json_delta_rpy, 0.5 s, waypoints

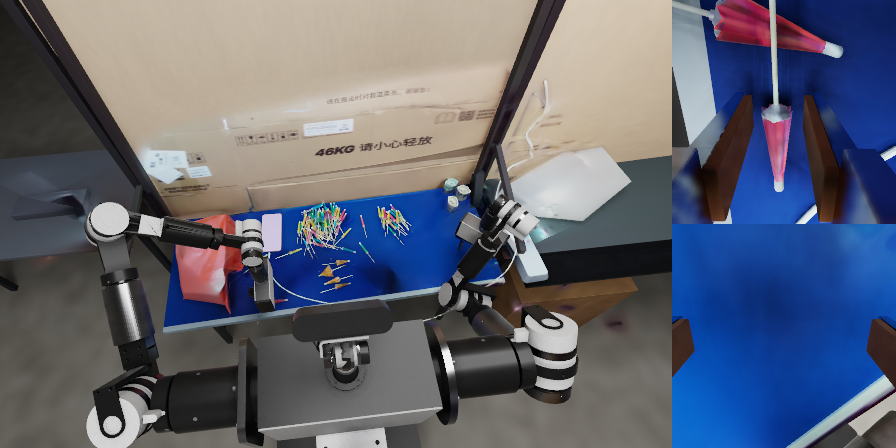R 407 -469 51, 2 -2 -100, -70 -72 0, 74. L 331 202 22, 0 0 -100, 100 3 0, 21. Camera -160 13 1218, 53 -3 -85, -11 -99 -3

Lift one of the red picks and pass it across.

{"left": {"position": {"x": -0.5, "y": 0.0, "z": -9.1}, "rotation": {"roll": 0.0, "pitch": 0.1, "yaw": 0.0}, "grip": 0.15}}
